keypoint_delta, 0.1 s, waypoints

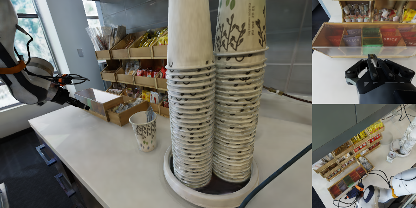R -408 285 744, 47 71 52, 74 1 -67, 17. Camera 331, -4 38 92, 99 11 0

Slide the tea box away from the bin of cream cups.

R494501484475503517520504477
